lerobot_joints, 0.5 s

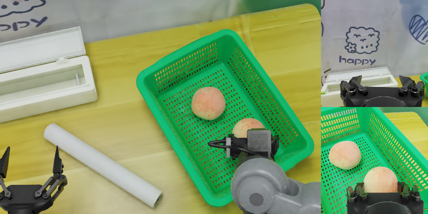R joints -54 44 -18 116 85 -20 76, 415 -241 54, 54 -21 -81, -20 -97 12, 71. L joints 98 -74 -34 -130 -11 17 2, 414 205 239, 95 -17 -25, -18 -98 -1, 89. Camera 121 23 1091, 36 -7 -93, -20 -98 0
{"right_j1.pos": -53.9, "right_j2.pos": 43.5, "right_j3.pos": -17.7, "right_j4.pos": 116.2, "right_j5.pos": 84.5, "right_j6.pos": -20.4, "right_j7.pos": 75.7, "right_grip.pos": 80, "left_j1.pos": 98.3, "left_j2.pos": -73.6, "left_j3.pos": -33.8, "left_j4.pos": -130.2, "left_j5.pos": -10.6, "left_j6.pos": 17.2, "left_j7.pos": 2.4, "left_grip.pos": 100}

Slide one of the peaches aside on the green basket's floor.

{"right_j1.pos": -54.2, "right_j2.pos": 42.2, "right_j3.pos": -17.0, "right_j4.pos": 114.5, "right_j5.pos": 84.7, "right_j6.pos": -20.2, "right_j7.pos": 74.2, "right_grip.pos": 77, "left_j1.pos": 98.3, "left_j2.pos": -73.6, "left_j3.pos": -33.8, "left_j4.pos": -130.2, "left_j5.pos": -10.6, "left_j6.pos": 17.2, "left_j7.pos": 2.4, "left_grip.pos": 100}
